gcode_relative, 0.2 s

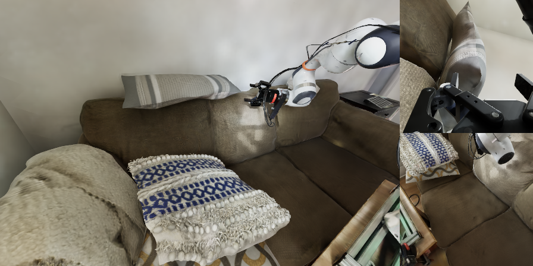R 744 -5 620, 52 85 7, -23 5 97, 89. Camera 148 672 937, 69 -45 -57, -51 -86 6

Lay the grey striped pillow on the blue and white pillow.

G91 G1 X1.8 Y2.4 Z-0.1
